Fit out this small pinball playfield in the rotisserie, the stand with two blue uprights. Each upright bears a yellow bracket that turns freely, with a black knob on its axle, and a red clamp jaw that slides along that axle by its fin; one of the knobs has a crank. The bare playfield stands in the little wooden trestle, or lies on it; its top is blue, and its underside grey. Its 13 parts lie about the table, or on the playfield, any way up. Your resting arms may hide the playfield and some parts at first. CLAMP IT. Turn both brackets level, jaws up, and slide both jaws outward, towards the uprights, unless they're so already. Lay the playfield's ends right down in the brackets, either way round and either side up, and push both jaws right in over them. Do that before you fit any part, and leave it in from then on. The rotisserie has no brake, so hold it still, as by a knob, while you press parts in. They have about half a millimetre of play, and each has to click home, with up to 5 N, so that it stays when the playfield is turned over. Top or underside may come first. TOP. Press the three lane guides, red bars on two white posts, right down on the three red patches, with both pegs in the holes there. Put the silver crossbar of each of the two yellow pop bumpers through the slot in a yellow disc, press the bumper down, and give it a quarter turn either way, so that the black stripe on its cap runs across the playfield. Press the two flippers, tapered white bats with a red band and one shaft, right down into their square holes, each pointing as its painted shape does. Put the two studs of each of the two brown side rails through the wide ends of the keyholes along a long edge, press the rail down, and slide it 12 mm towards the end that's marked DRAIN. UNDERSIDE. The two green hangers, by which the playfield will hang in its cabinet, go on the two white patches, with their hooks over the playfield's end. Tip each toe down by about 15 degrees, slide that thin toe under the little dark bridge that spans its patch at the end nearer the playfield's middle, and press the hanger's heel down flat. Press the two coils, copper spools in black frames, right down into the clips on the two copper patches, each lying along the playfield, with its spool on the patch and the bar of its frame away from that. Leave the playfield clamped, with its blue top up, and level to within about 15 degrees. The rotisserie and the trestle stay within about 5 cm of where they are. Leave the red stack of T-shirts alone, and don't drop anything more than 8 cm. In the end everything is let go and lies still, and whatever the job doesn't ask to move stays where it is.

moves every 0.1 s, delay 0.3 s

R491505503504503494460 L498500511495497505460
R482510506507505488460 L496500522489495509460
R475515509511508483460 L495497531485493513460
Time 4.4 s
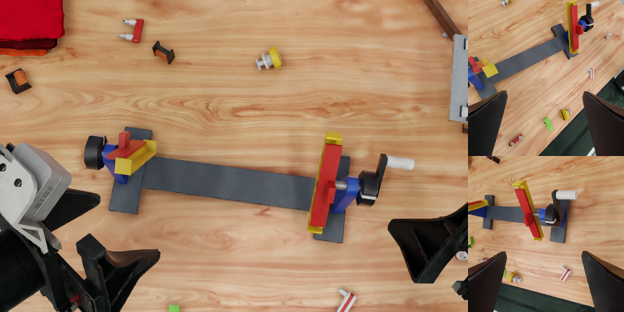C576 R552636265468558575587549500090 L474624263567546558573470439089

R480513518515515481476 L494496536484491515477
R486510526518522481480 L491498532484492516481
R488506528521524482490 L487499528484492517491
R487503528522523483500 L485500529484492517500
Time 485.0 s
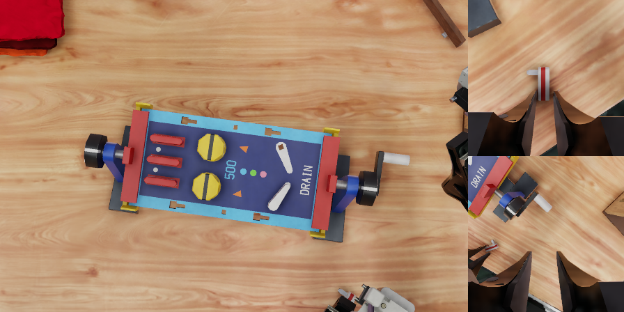C576 R559635278467582547581500558029 L539686239542566563583500444012

L500499500500500500489
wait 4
R495499498501501508500 L500486500
R490499497502503515500 L500473500
R484498495503504523500 L492461497
R479499493503504528500 L484450493501499498490
R477498493503503528500 L472457490502499496490
R477497496504502526500 L462472488502499495490
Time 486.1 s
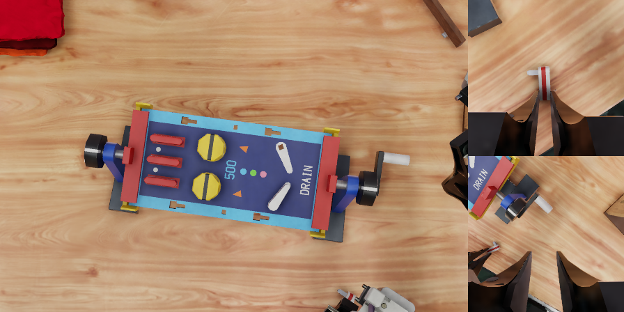C576 R558635277461578549583507555029 L537684239540567563583502444012

R478496497504502525500 L451495487503499498490
R482497498503501519500 L465503492503499499490
R482496498503501521500 L470494499504499493490
R480495497503501523500 L472480504506499486490
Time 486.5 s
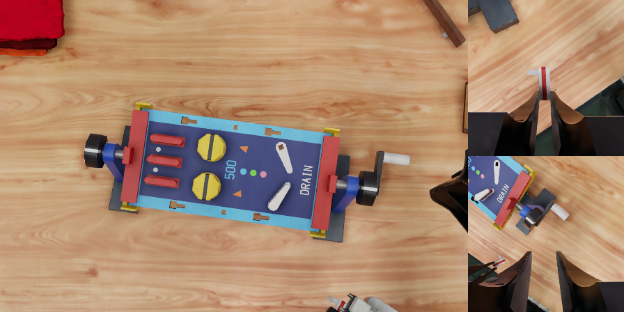C576 R554635275448567553583522552029 L526678235542566563582502443012

R483498497502501521500 L476476506506499485490
R483496496503501520500 L496462512507500483490
R483494497504501520500 L518453517508501483490
R483495497504501521500 L522452522509501485490
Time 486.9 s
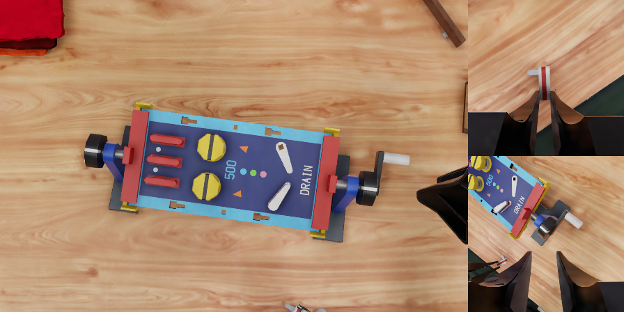C576 R551635275441559556580533550029 L515679234543563564583500444012

R487496497503500517500 L515461519507501489490
R487494498503500518500 L515458524508500488490
R486494498503500518500 L517453526509501487490
R485497496503501520500 L519448530510501486490
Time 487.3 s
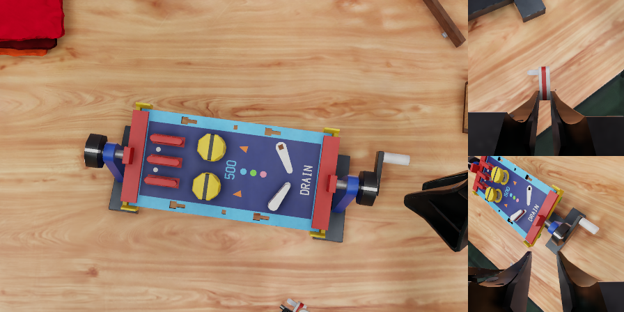C576 R548634274434547559575545548029 L520669238552553566581493442012

R488496496502500516500 L517454523508501488490
R488494497503500517500 L519454524509502487490
R487493497504500517500 L521453527509502486490
R486497495503501519500 L522450534511502484490
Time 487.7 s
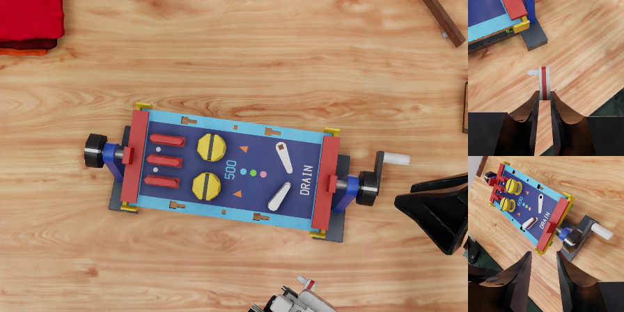C576 R545634273431538562571553546029 L522663246554546570581491443012

R489496495503500515500 L519456527508502486490
R489492497504500516500 L518456527510503487490
R487492497504499517500 L518456528511503487490
R486496495504499518500 L516456533513502487490
